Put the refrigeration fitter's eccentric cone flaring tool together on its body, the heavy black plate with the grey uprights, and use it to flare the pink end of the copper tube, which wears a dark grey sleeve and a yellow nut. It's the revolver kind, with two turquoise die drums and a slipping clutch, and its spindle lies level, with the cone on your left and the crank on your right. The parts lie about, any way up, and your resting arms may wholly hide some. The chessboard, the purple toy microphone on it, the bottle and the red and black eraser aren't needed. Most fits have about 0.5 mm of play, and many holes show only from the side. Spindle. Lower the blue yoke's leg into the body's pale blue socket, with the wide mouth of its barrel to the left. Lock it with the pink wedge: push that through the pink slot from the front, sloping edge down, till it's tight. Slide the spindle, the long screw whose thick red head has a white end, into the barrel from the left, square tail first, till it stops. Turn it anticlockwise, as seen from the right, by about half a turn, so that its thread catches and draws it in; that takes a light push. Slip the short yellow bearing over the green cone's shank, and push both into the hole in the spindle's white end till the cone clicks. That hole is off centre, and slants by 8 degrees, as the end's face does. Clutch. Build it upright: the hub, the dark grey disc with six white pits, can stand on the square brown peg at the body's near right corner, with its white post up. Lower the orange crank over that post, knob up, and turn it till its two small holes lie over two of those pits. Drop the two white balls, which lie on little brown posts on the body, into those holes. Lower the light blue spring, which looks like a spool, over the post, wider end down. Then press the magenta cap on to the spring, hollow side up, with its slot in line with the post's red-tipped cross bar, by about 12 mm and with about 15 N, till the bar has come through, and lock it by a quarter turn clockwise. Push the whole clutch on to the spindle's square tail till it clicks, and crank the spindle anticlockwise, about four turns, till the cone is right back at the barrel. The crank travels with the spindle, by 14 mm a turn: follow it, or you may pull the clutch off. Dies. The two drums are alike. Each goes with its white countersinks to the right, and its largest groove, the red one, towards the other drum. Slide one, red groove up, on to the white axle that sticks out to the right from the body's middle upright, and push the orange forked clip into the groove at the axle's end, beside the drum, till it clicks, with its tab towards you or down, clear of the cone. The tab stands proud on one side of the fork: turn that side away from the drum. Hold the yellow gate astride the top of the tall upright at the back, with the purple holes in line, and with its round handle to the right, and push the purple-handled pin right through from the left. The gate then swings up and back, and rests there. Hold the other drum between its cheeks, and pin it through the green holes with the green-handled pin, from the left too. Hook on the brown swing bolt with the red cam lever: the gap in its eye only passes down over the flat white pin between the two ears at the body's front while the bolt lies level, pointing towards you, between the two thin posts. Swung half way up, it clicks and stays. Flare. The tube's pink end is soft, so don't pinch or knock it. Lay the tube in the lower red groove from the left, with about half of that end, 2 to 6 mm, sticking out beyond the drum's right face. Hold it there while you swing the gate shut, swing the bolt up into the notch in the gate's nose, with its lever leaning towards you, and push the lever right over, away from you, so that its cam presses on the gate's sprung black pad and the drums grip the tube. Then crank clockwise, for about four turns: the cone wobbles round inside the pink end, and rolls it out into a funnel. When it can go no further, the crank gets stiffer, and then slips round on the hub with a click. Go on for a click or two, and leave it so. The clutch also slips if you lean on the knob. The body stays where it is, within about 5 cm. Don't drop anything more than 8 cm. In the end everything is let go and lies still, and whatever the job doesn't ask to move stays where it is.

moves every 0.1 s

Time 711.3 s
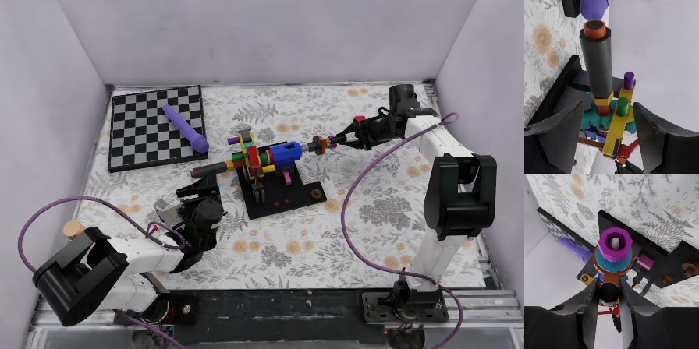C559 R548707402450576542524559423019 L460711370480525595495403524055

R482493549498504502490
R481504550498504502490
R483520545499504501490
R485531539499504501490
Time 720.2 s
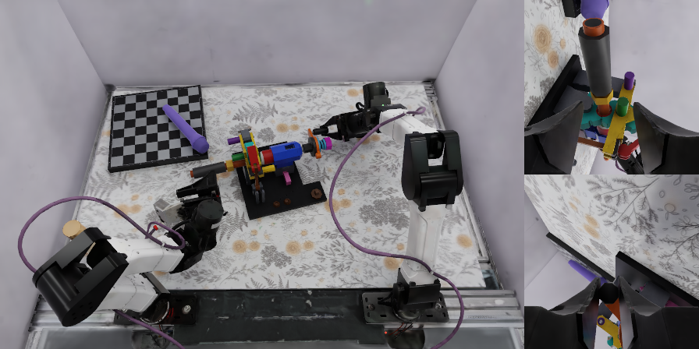C559 R540723419452576544518558420019 L460711370480525595495403524055

R502562465488496495490
R502560459490495498490
R503560451489495498490
R501550448489494499490
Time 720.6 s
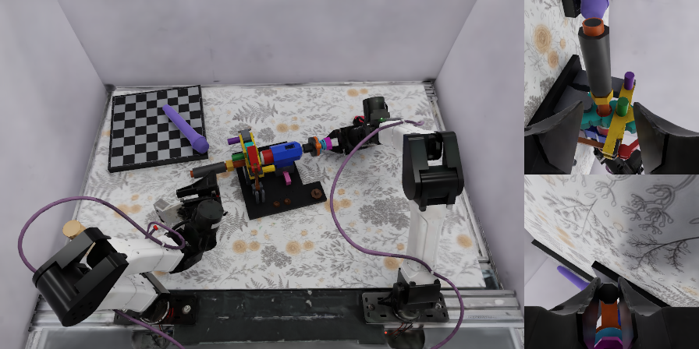C559 R542734412451578540519553418019 L460711370480525595495403524055

R498532455492493500490
R498527460494493499490
R498522457493493500490
R498516453493493501490
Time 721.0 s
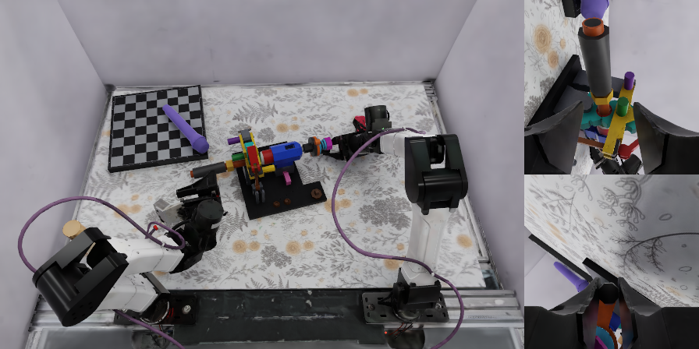C559 R542734409451575544519559421019 L460711370480525595495403524055

R500507452494494502490
R501499452495494503490
R499496453494494504490
R498492460495494504490
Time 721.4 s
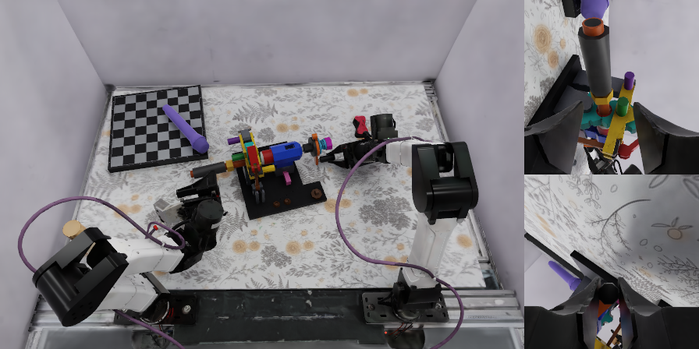C559 R545734401454576545520558421018 L460711370480525595495403524055

R496493472496495504490
R496494479496496504490
R495497483496497505490
R494497485497497505490
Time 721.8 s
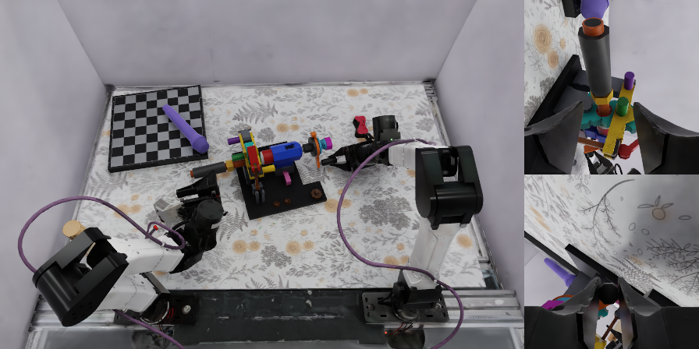C559 R546732399454577544521558421018 L460711370480525595495403524055

R494498485497497505490
R494498486497497505490
R494498486497497505490
R494499487497497505490
